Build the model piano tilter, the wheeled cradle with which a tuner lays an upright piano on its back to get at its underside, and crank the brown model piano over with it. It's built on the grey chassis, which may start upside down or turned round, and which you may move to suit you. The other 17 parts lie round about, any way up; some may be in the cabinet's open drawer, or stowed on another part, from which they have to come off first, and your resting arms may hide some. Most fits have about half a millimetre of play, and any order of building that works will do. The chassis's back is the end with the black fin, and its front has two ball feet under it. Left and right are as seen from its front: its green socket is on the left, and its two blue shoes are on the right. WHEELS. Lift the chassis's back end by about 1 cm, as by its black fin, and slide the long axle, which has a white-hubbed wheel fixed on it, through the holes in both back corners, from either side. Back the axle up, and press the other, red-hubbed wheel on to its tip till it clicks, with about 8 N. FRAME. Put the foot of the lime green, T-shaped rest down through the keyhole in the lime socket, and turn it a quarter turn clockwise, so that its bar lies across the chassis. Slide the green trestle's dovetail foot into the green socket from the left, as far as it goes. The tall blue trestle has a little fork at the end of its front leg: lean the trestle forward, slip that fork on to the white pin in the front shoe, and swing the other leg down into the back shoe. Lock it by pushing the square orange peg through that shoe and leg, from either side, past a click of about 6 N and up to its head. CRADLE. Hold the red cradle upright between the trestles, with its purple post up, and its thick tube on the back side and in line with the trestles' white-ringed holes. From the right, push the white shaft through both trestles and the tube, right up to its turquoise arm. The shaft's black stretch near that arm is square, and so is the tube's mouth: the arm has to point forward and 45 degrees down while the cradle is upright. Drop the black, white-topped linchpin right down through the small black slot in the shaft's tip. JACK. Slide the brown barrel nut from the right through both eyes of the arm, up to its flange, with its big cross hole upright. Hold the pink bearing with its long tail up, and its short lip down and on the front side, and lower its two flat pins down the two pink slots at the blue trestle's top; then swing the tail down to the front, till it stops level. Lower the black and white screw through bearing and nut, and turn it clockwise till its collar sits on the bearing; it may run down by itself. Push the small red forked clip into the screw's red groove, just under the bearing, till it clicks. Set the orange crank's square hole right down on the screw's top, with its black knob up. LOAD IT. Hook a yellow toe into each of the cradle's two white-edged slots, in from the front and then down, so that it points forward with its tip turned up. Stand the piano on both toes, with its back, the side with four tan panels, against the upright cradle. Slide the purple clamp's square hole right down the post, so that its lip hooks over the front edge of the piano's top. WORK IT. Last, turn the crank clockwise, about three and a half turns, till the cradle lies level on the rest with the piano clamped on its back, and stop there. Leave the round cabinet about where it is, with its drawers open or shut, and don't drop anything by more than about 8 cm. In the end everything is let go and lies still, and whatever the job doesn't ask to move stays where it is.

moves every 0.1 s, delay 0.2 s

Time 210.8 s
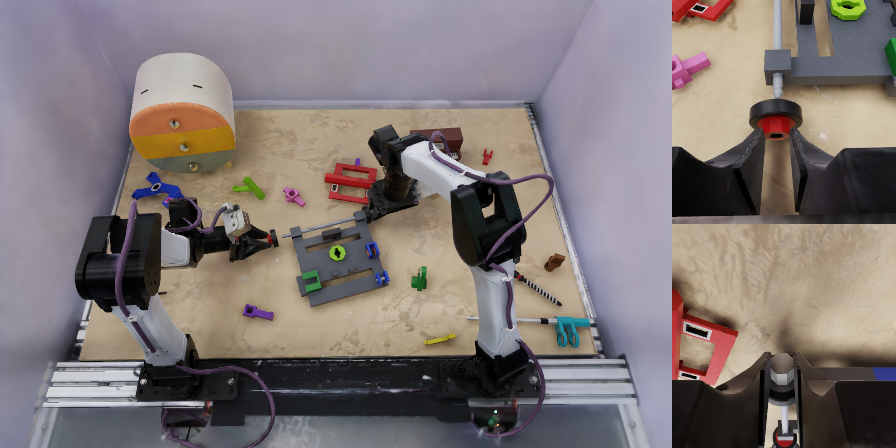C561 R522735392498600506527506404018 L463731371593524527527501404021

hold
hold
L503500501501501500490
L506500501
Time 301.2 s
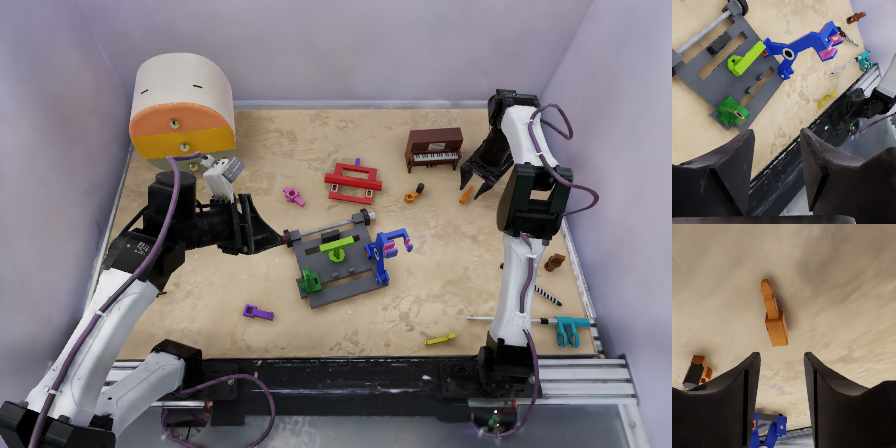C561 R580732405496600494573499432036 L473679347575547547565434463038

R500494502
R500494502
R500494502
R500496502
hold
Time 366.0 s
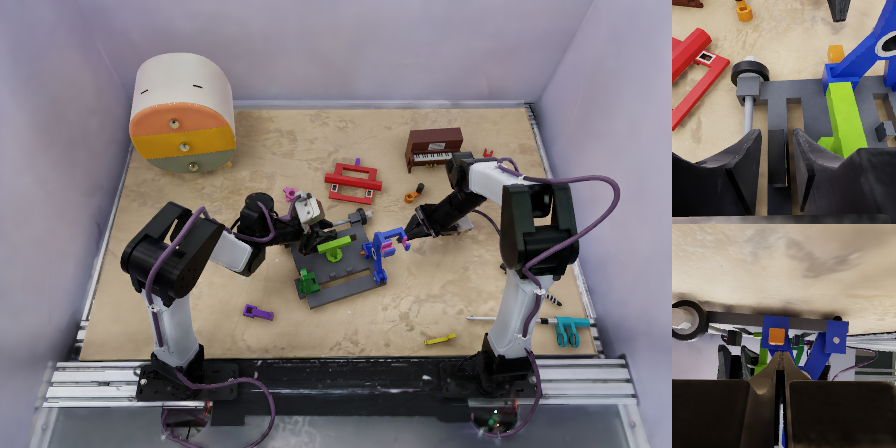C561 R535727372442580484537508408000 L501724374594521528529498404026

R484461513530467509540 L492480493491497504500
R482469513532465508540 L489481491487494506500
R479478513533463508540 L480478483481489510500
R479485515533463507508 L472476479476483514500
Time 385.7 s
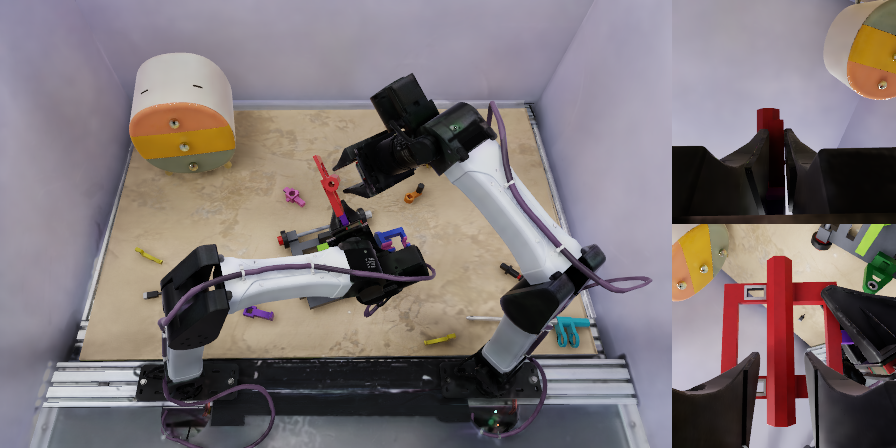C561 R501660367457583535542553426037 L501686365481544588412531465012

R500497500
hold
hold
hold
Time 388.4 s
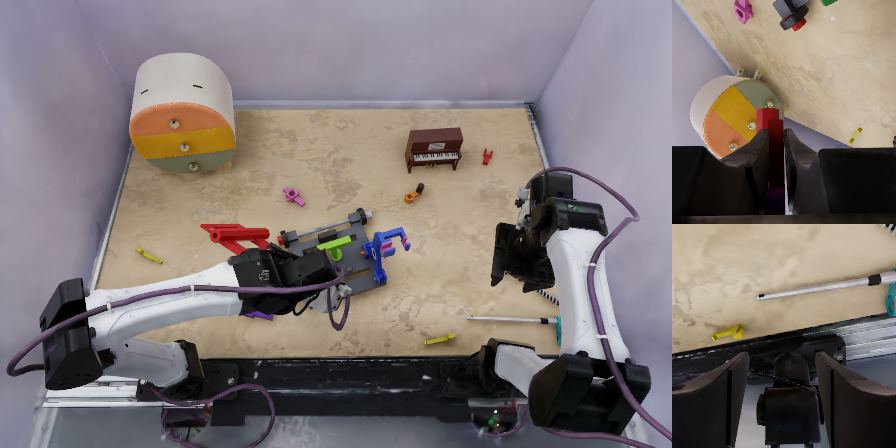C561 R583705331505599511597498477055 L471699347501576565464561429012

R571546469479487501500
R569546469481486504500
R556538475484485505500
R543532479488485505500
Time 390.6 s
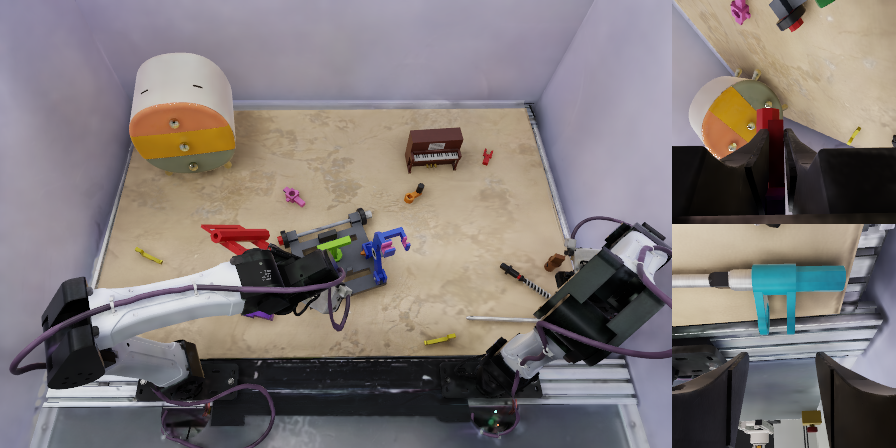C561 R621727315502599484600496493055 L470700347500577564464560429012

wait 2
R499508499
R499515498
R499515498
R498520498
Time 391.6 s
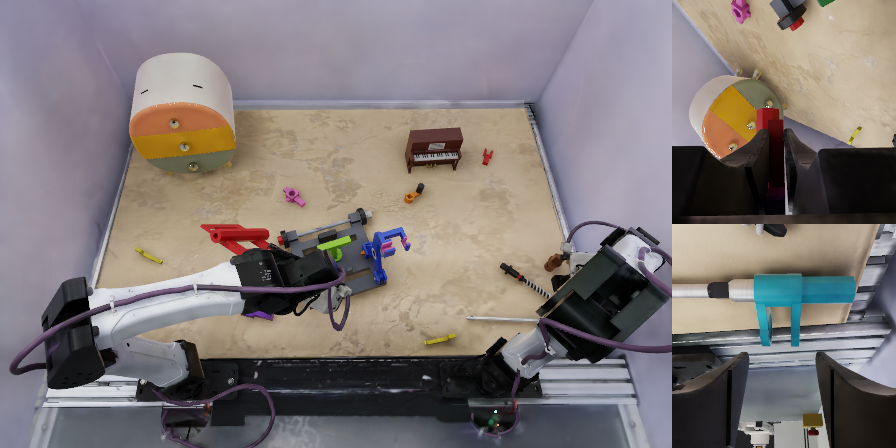C561 R620731314501599483600497493055 L470700347500576565464560429012

R500515499
R500514498
R499515497
R499513497
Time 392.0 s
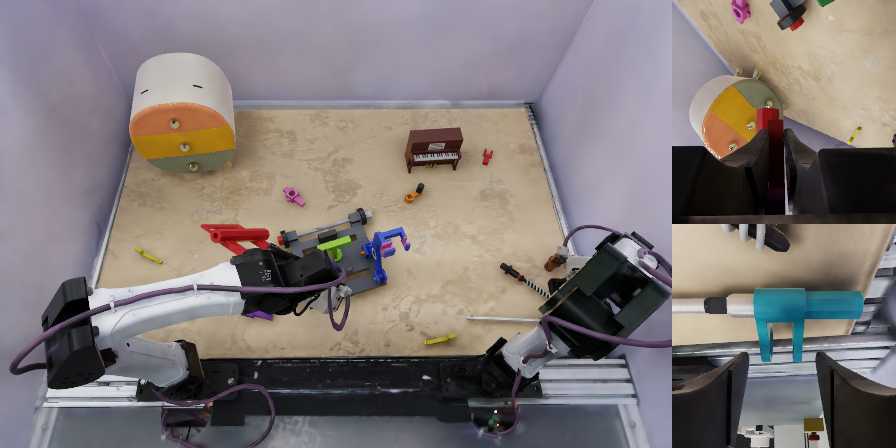C561 R620734314502599483600497493055 L470700347500576565464560429012

R499511497
R499508498
R499506498
R498506497
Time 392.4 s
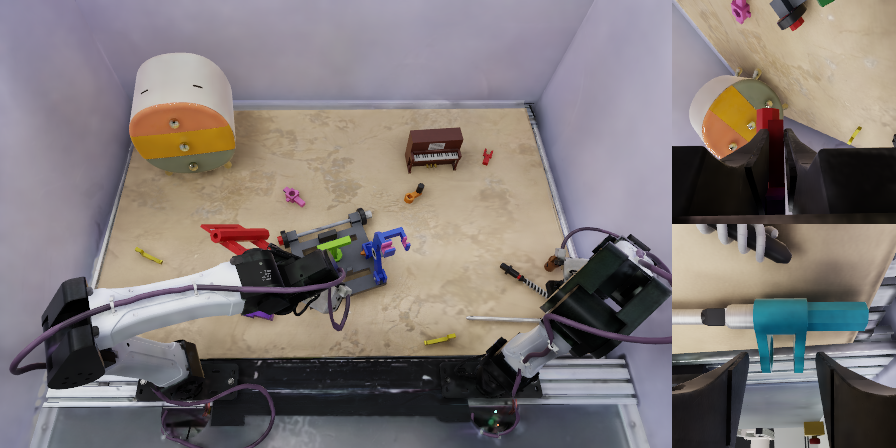C561 R620736314502599483600497493055 L470700347500576565464560429012

R498505497
R498505497
R500503498
hold
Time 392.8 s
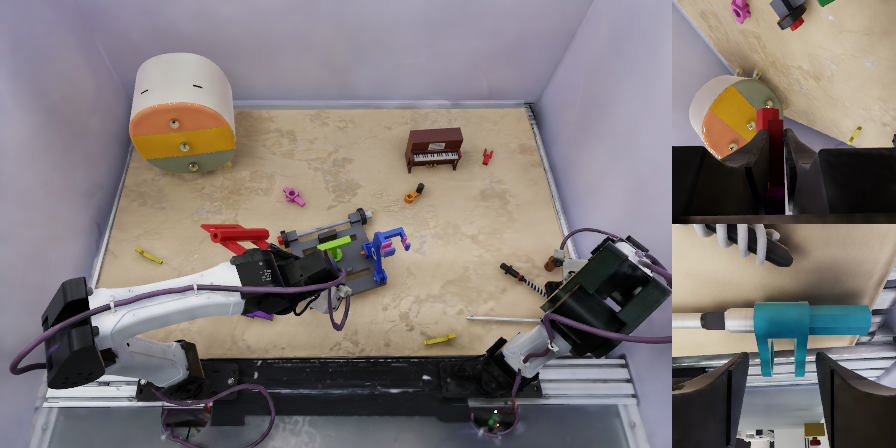C561 R620737313502599483600497493055 L470700347500576565464560429012

hold
hold
R499500500501500500460
R499500500501500500460
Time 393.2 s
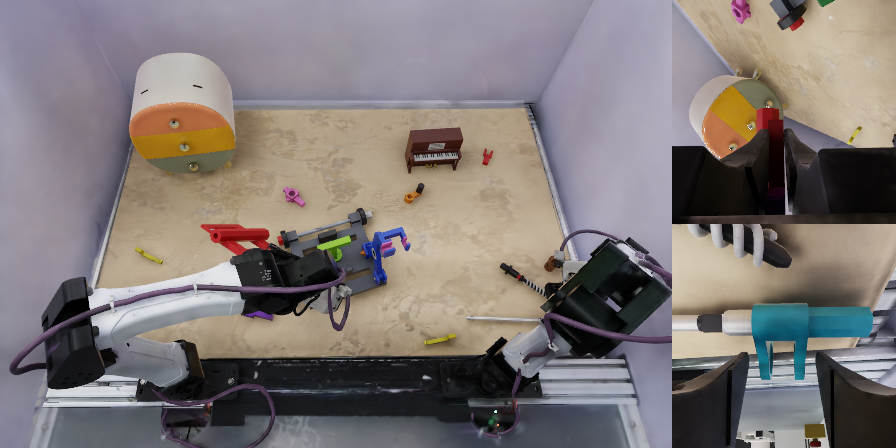C561 R620738313502599484600497493055 L470700347500576565464560429012

R499499500501500500460
R499499501501500500469
R499499501501500500469
R499499500501500500469
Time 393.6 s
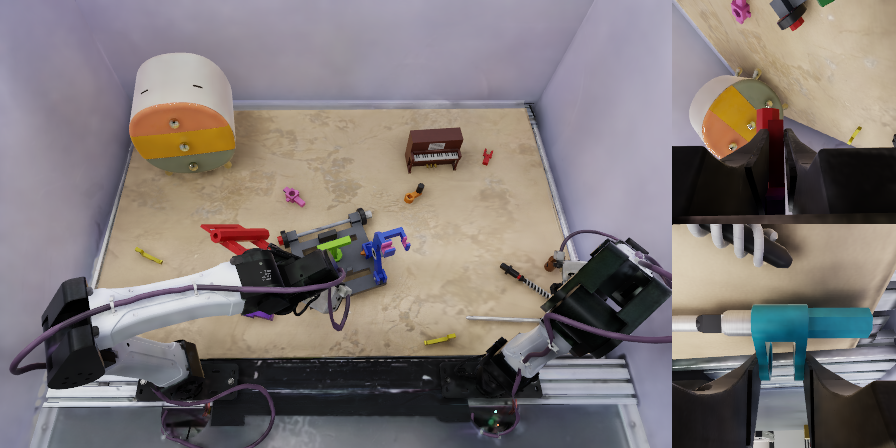C561 R620738313502599484600497493032 L470700347500576565464560429012

hold
hold
hold
hold
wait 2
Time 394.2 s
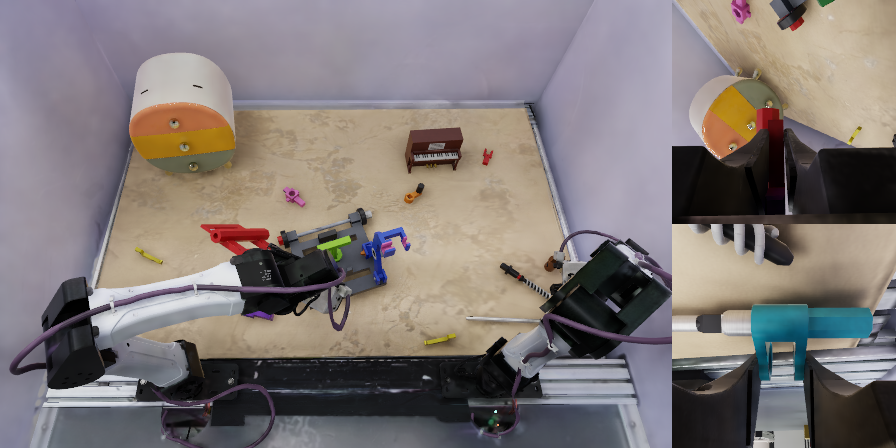C561 R620738313502599484600497493032 L470700347500576565464560429012

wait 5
R501493501
R500487501
R499476501
R499467503500499500490
R491462510500496500490
R480462515499493501490
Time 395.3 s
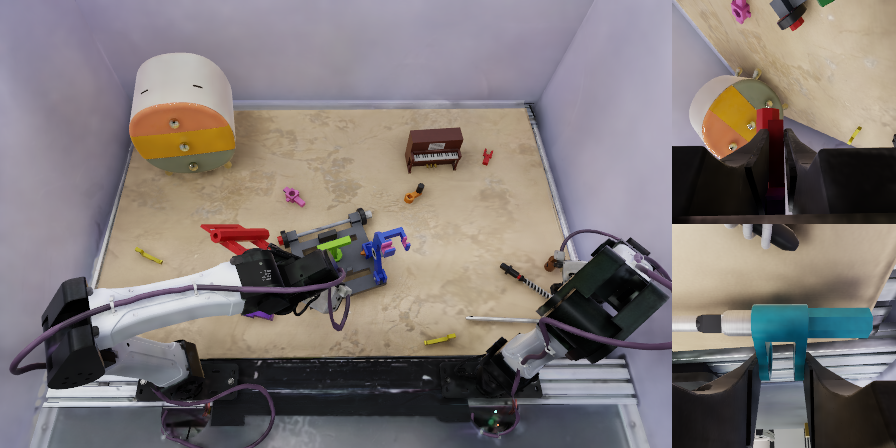C561 R619735312502599484600496493032 L470700347500576565464560429012

R458466523498486502490
R443469530498482502490
R433476535498478502490
R430481537499478502490
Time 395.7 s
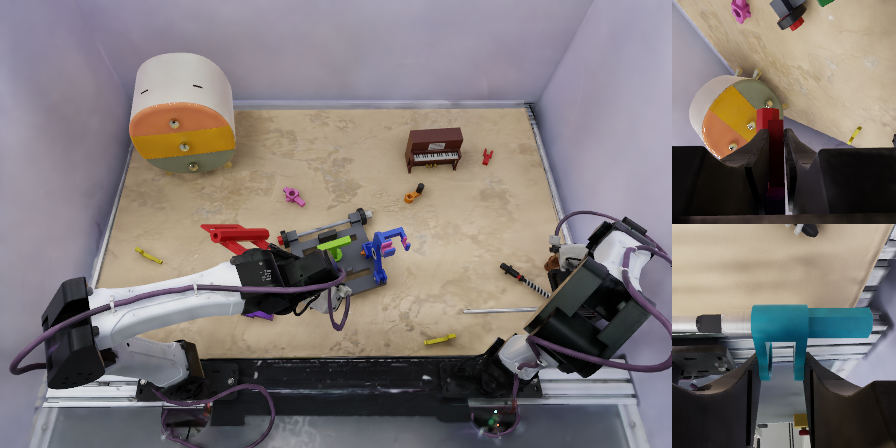C561 R614725318506599486600495505032 L470700347500576565464560429012

R431495537499480502490
R432505538499483501490
R436518537499488500490
R440528539499492500490
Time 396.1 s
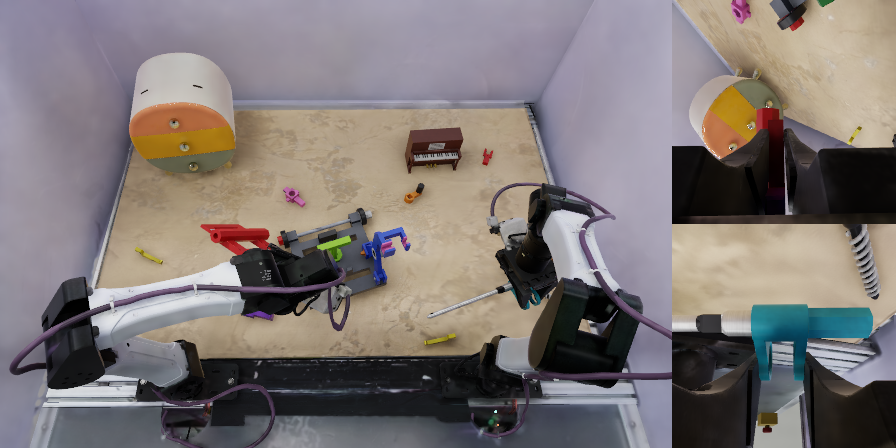C561 R594721328509599488593496536032 L470700347500576565464560429012

R453528536501497500490
R463525533503500500490
R474517527505502500490
R480512522505502500490
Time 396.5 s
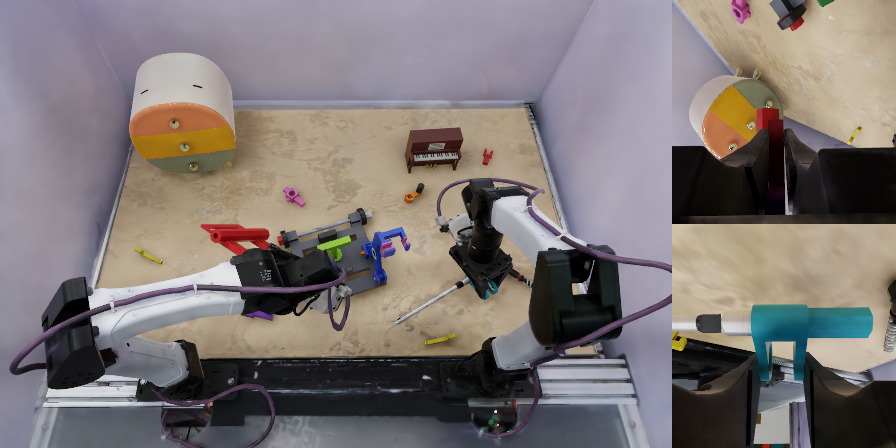C561 R577728336511598485587498550032 L470700347500576565464560429012

R486507517504502500490
R490504513502502500490
R493502510
R494502509
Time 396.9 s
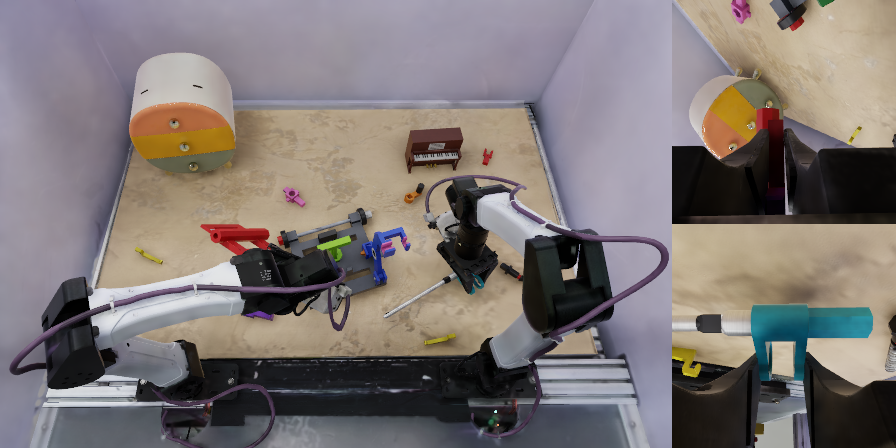C561 R573732340511599488587497549032 L470700347500576565464560429012

R494502508
R494502508
R495501506
R497500504
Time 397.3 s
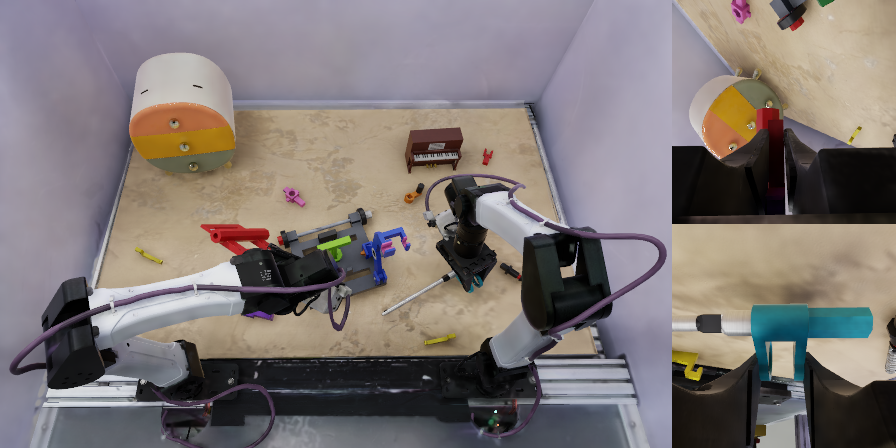C561 R572732341511599488588496548032 L470700347500576565464560429012

hold
hold
hold
hold
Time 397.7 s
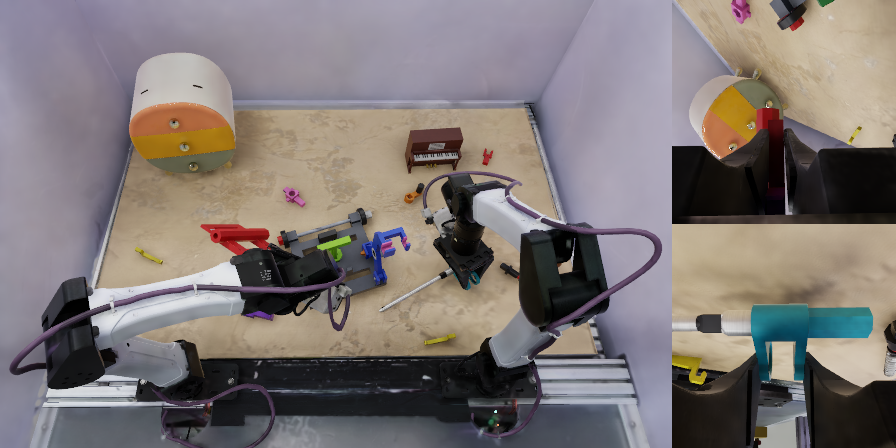C561 R571732342510599489588496548032 L470700347500576565464560429012

R500503499
R500506499
R500507499
R500509499
R501510498
R501509496
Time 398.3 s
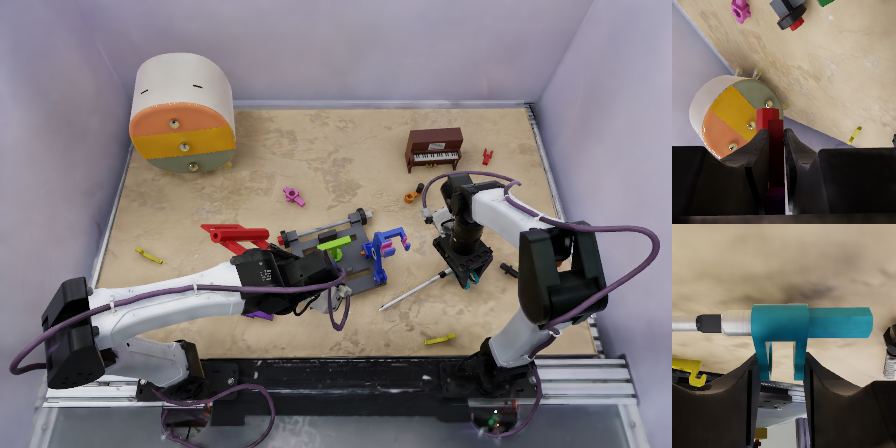C561 R571733343510599489588496548032 L470700347500576565464560429012

R501511495
R502512493
R502511493
R502512492
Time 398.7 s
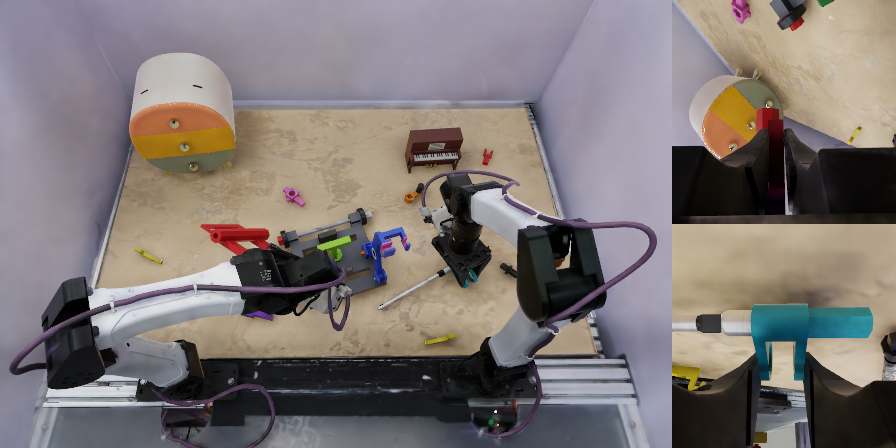C561 R571734344510599490588496548032 L470700347500576565464560429012

R502512493
R502511493
R502509493
R502507493
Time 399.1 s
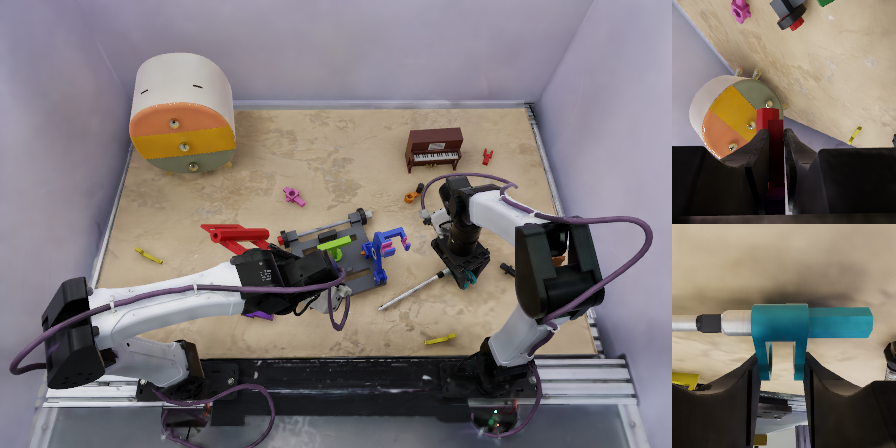C561 R571737344510599490588496548032 L470700347500576565464560429012

R502505493
R502505492
R502504492
R502503494
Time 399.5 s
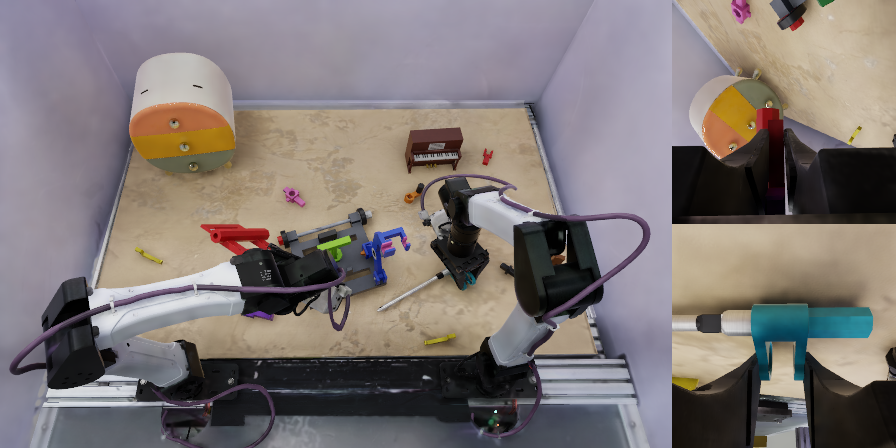C561 R571738344510599490588496548032 L470700347500576565464560429012

R500500500500500500490
hold
R500499500
R500498500
hold
R500497500500500500514
R500496500500500500514
R500496500500500500514
R500496500
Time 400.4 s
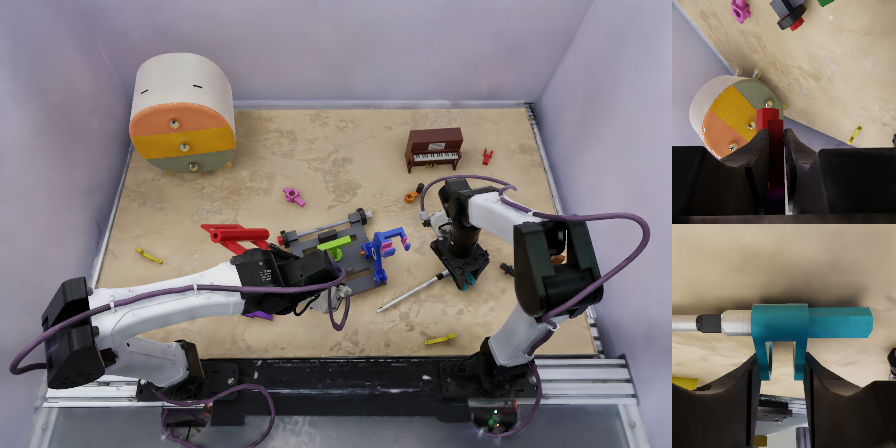C561 R571738344510599490588496548038 L470700347500576565464560429012

R501496500
R501496500
R500496500
R500497501
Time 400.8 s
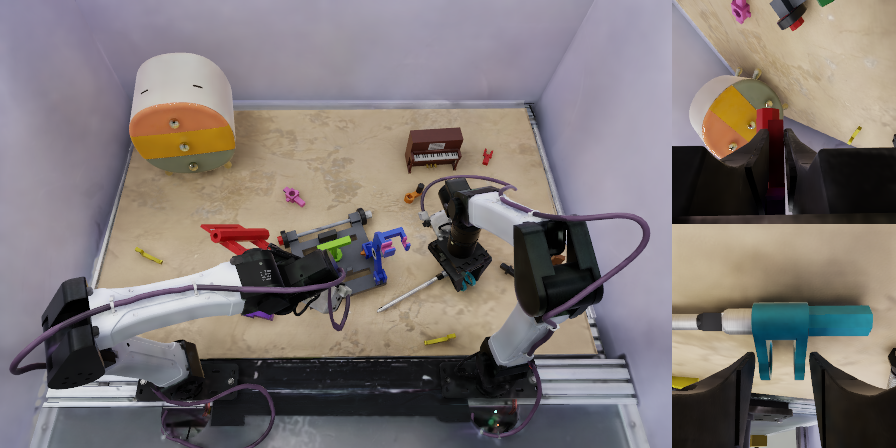C561 R571738344510599489588496548045 L470700347500576565464560429012

R500497502
R500497503
R500497503
R500497504
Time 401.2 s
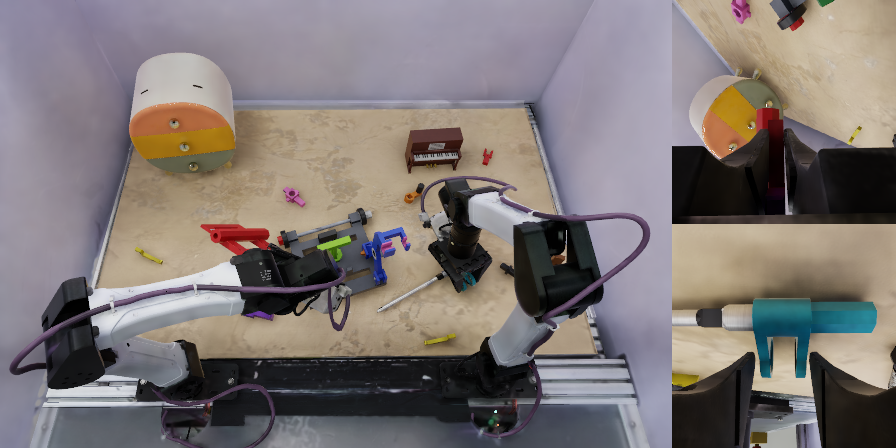C561 R571738343510599488588497548045 L470700347500576565464560429012

R500498503
R500498503
hold
hold
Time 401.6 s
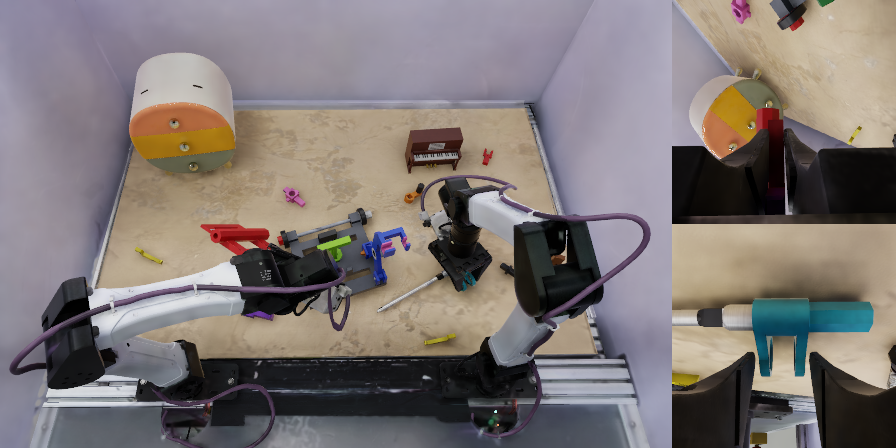C561 R571737343510599489588496548045 L470700347500576565464560429012

hold
R500494500
R499488500
R499477501500501500500
R499469501499502500500
